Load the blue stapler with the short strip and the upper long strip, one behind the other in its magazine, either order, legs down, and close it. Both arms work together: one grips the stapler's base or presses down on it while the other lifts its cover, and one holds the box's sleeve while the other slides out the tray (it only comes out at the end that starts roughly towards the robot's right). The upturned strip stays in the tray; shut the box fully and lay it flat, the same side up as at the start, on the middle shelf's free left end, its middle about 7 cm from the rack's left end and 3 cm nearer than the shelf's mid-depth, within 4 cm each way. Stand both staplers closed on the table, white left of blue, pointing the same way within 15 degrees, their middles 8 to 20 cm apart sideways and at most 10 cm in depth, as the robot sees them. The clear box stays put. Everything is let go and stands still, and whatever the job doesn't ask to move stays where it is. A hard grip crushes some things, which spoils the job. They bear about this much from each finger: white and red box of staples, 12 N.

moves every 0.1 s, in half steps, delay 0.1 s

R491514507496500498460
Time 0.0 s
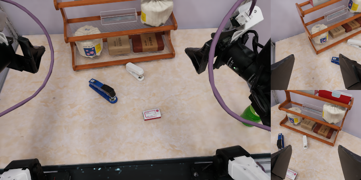C556 R543596357445500583583493555090 L426597356524509597596513475089

R483526517490498493460
R461564539479496486467
R443598560468496478494
R430624577460496471500
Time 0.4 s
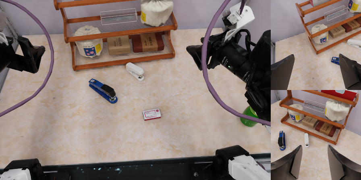C556 R538603361442510581581495559047 L426597356524509597596513475089

R428634585458498467500
R430624585460498465500
R429606587466498467500
R425578589472496470500
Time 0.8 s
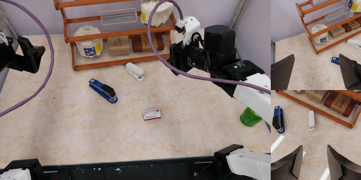C556 R526633374445546569578499563047 L426597356524509597596513475089

R421578592474496472500
R419588590470494472500
R419598586466494469500
R428586575468494474500
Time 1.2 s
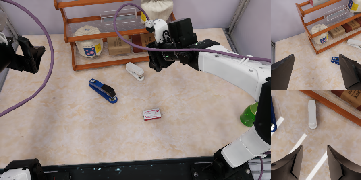C556 R514652388452567556576500565047 L426597356524509597596513475089

R435572563472494476500
R453544541481494483500
R466520526487494487500
R481498511495496492500
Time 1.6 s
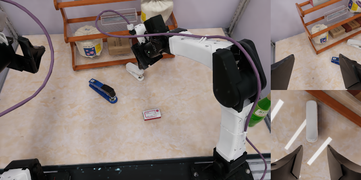C556 R506665396458580544574502567047 L426597356524509597596513475089

R486482505
R490478503
R488478503
R486476505506496500500
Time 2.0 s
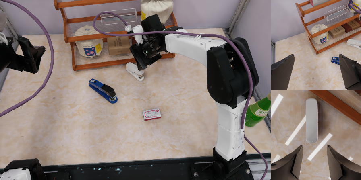C556 R506666396460582541574502567047 L426597356524509597596513475089

R485476507506496500500
R485478507506496502500
R492484505
R498494502
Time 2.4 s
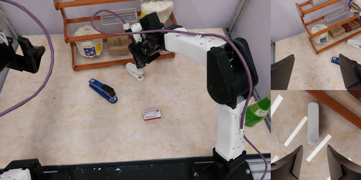C556 R504663397459581543573501568047 L426597356524509597596513475089

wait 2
R490512505
R479526510
R470566520
R464604527
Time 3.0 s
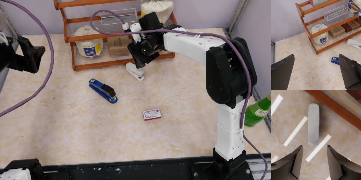C556 R503666397459581542573501569047 L426597356524509597596513475089

R470612528
R476606526
R487572517
R491548507
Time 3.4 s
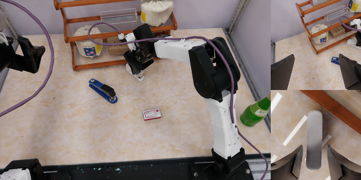C556 R499681401459581541572501569047 L426597356524509597596513475089

R496532500
R500528496
R503530492
R505532488
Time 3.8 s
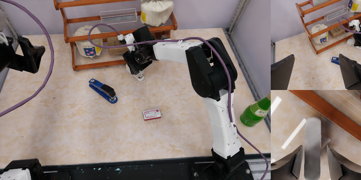C556 R498681403458579544572500569047 L426597356524509597596513475089

R505534486
R507534486494502498500
R507534484494502498500
R505530486494502498500
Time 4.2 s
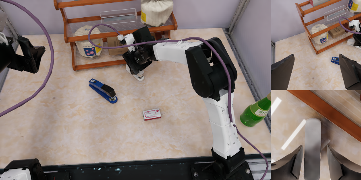C556 R498683403458580544572500569047 L426597356524509597596513475089

R503518490
hold
R498494502
R500494502
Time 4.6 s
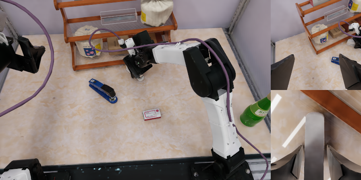C556 R498686401459581542573501569047 L426597356524509597596513475089

R500494502
R500496500
R500494500
R502494500
R502496500
R502496500
R500496500
R500496500
R500496500
R500496500
R500496500
R500496500
R500496500
R502496500
hold
R500496500500500500460
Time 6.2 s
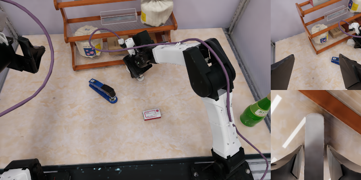C556 R498686401459581542573501569047 L426597356524509597596513475089

R500496500500500500460
R500496500500500500465
R500496500500500500472
R500496500500500500472
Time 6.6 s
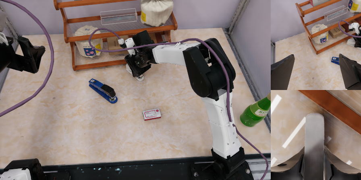C556 R498686401459581543573501569029 L426597356524509597596513475089

R500496500500500500472
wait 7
R500482500
R500466502
R494428502502496500490
R486390505504492502490
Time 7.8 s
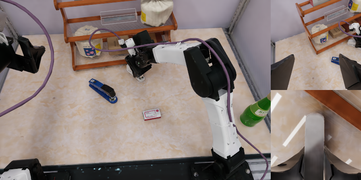C556 R500685399461583540573502569029 L426597356524509597596513475089

R457388507508470505490
R434402503509448509490
R412440492507426509490
R402482475502410504490
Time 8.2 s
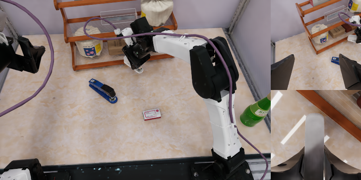C556 R494668401454581537562499578029 L426597356524509597596513475089

R396516468498402502490
R397544460492398497490
R409560455490402497490
R417560454490408497490
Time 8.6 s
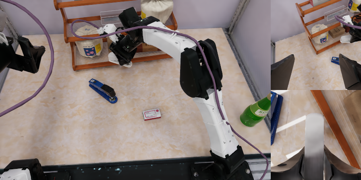C556 R479667400442580516524498597029 L426597356524509597596513475089

R445584458490430499490
R467608461490450501490
R493616457486470499490
R494600473490482501490
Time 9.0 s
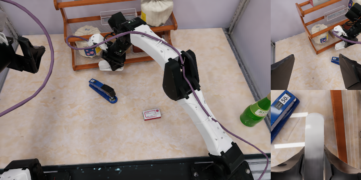C556 R474678395444583497498502600029 L426597356524509597596513475089

R482554495499488510490
R473520510505490516490
R473512510505492516490
R478514502501492512490
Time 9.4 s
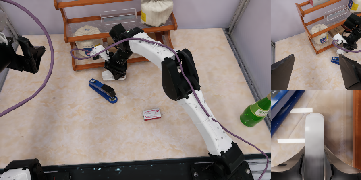C556 R474684395444583496496502600029 L426597356524509597596513475089

R482514499499494510490
R484512497497494510490
R484512497497494510490
R484512497497494510490
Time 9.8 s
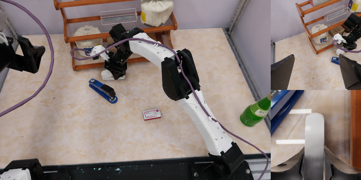C556 R473684395444582496495502600029 L426597356524509597596513475089

R486514497497494508490
R490516497498496506490
R496516496
R500518496
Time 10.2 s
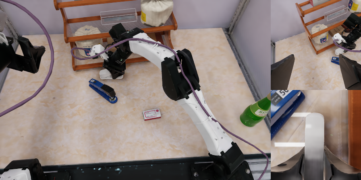C556 R471684395440580495493501600029 L426597356524509597596513475089

R502514498
R502508500
R502506502
R502504502
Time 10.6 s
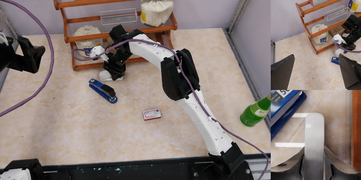C556 R471686394440580494493502600029 L426597356524509597596513475089

hold
hold
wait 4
R502502502500500500526 L500500500500500500494
R502502502500500500526 L500500500500500500494
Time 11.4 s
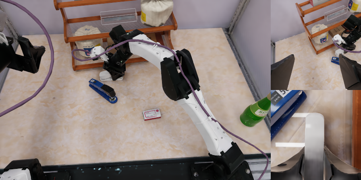C556 R471686394440580494493502600029 L426597356524509597596513475089

R502502502500500500525 L500500500500500500488
L500500500500500500488
L500500500500500500488
L500500500500500500488
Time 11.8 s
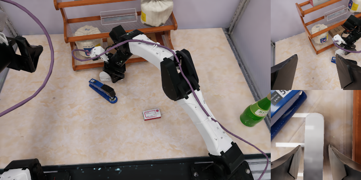C556 R471686394440580493492503600053 L426597356524509597596513475073

L500500500500500500488
L500500500500500500488
L500500500500500500488
L500500500500500500488
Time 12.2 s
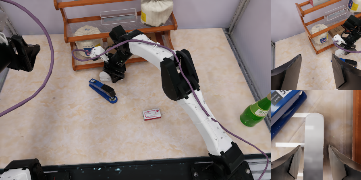C556 R471686394440580493492503600054 L426597356524509597596513475057

L500500500500500500488
L500500500500500500492
L500500500500500500495
hold
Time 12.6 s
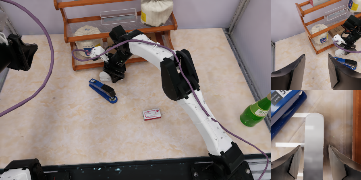C556 R471686394440580493492503600054 L426597356524509597596513475045

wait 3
R506486500 L502512504498506502500
R514472501 L503522508496512504500
R528440502 L509556519487532509500
R540406501 L516584529481548515500
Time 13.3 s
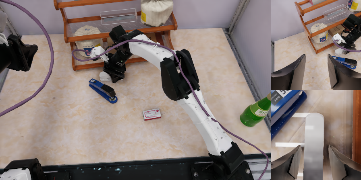C556 R472686394440580493492503600054 L425600357526511596595513473044

R544372501500502500500 L525610536477568518500
R538342499 L535622537476582520500
R514356479502516498500 L542624531478590520500
R495394456498530494500 L544622525478594520500
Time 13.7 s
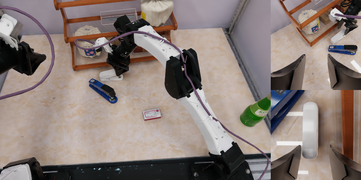C556 R476668399438579498495498600054 L426621365550531581583510444044

R478462420487552483500 L545608521482594521500
R452478412489570481500 L540592523489596519500
R431466423499582484500 L539596517487594517500
R424452438507590486500 L539604509483592515500
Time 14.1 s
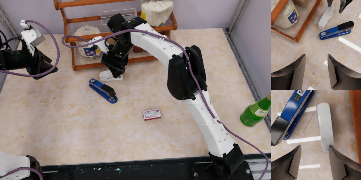C556 R473670384450587502517507598054 L428641374572548549553507415044

R441450456509588489500 L542592497483584511500
R460456467507584490500 L543574489483574507500
R477454484508568495500 L534542478488556503500
R486456495508554497500 L524520476490542501500
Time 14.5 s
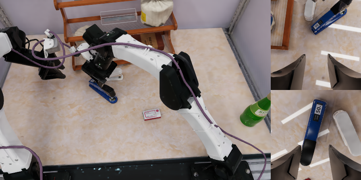C556 R463667376460590519548503588054 L431658378581556517520501402044

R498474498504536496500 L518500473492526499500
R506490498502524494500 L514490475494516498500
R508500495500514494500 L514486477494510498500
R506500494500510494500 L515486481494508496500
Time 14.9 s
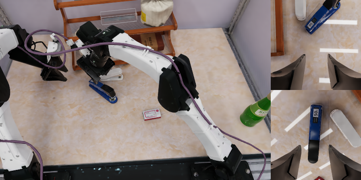C556 R462664377463589525559502581054 L432660377581558509511500401044

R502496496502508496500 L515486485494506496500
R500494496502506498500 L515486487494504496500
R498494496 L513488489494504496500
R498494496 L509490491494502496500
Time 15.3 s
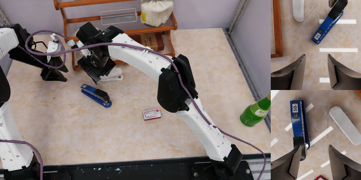C556 R463665376465590526561501579054 L433659376581558507508500400044

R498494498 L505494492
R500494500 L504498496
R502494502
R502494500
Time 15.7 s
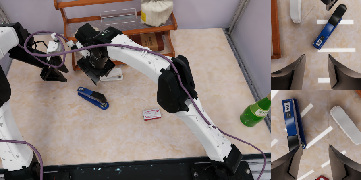C556 R462665376465590527561500579054 L433658375582557505508498400044

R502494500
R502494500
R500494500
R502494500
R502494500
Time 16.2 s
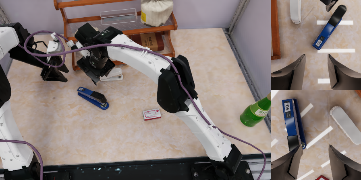C556 R462665376465590527561500579054 L434658375582557505508498400044

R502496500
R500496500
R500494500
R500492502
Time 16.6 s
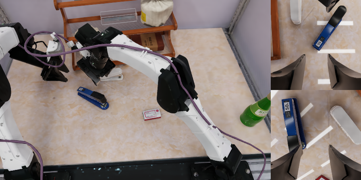C556 R463665376466590526561500579054 L434658375583556505508498400044

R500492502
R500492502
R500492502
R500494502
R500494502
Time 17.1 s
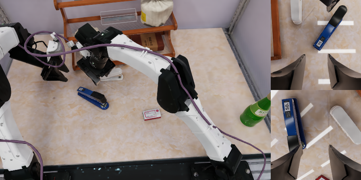C556 R463664376465590526561500579054 L434658375582556506508498400044

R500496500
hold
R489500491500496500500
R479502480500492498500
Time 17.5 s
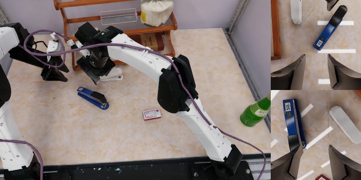C556 R462663376465590527561501579054 L434658375582556505508498400044

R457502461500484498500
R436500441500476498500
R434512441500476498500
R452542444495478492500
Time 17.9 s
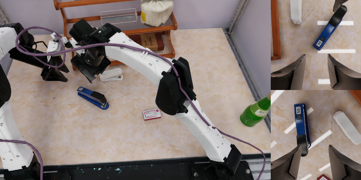C556 R457657373461587529558500581054 L434657375583555506508498400044

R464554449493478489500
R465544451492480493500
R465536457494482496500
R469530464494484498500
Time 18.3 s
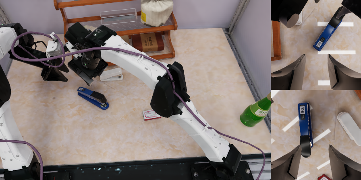C556 R456660369463589525554499584054 L434657375583555506509498400044

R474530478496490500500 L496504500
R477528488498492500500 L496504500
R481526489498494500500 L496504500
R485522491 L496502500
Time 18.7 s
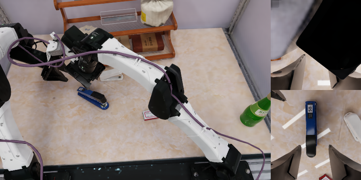C556 R453661367462589523551499586054 L434658375583556505508498400044

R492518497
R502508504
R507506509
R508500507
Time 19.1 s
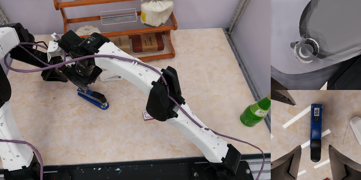C556 R451663366461589522549500587054 L434658375582557505508497400044

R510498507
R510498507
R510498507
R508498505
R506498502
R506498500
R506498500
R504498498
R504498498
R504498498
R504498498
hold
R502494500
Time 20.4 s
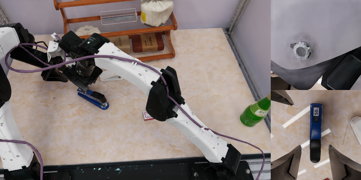C556 R452664366462590521549500587054 L434658375582557505508497400044

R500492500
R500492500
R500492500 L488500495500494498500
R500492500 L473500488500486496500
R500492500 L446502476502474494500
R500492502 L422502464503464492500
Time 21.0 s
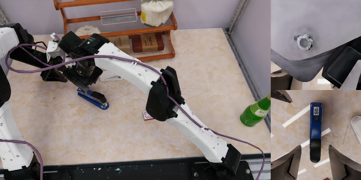C556 R452664366462590521549500587054 L432660373583556507511495401044

R500510504500502502500 L428490471509466493500
R502526506500506502500 L445480484512472495500
R497568508502506502500 L476480496510484497500
R487596513504506506500 L494488498506492498500
